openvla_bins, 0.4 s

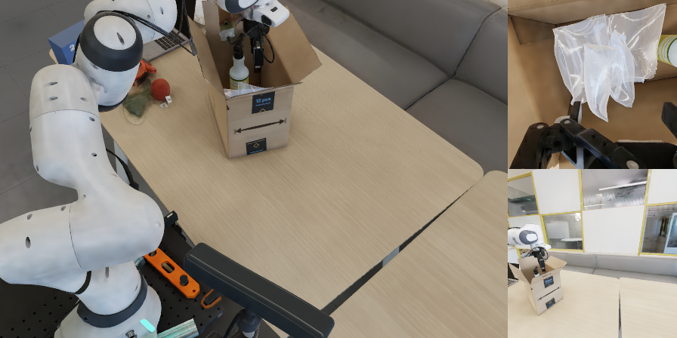R 7 -317 1277, -1 60 80, -9 -79 60, 88. Camera 1098, 1 -62 -78

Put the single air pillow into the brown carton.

121 91 78 128 128 128 254
